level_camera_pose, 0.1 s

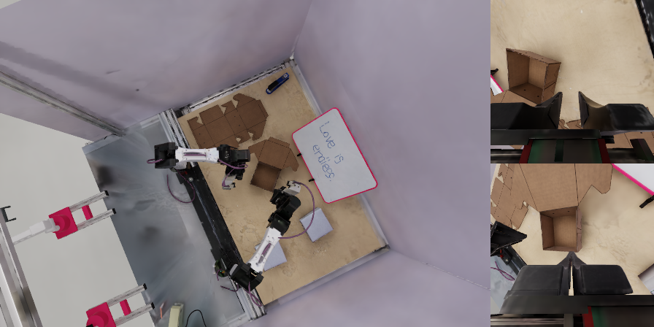R 154 1348 -10, 2 71 70, 88 32 -34, 0. L -28 1393 86, 22 84 -50, -96 28 5, 36. Camera 1490, 0 100 9, 100 0 0
R538837248502571570588532466000 L493848272522584450404528505036

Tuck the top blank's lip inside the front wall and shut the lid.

L492845273542570442410539481038
